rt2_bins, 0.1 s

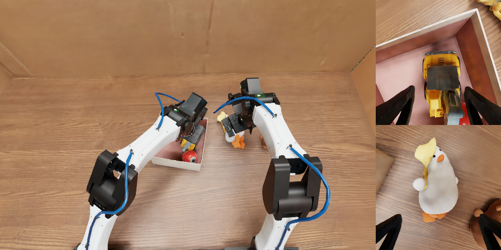R 436 -234 116, 21 2 -98, 37 -93 6, 92. L 423 -52 84, 27 -16 -95, -51 -86 0, 59. Camera 51 -33 903, 44 -1 -90, -2 -100 0

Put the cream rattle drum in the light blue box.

0 113 120 129 128 131 127 1 119 141 128 133 136 127 90
